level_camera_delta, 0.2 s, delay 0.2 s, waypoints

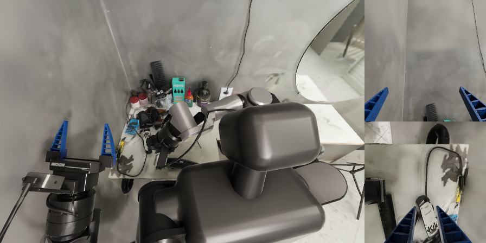R -135 617 338, -51 86 7, -86 -51 0, 29. L -239 295 226, 7 -57 82, 100 0 -9, 101. Camera 722, 0 77 64, 100 0 0

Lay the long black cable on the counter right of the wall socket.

R483528503500500500501 L500501501500500500500
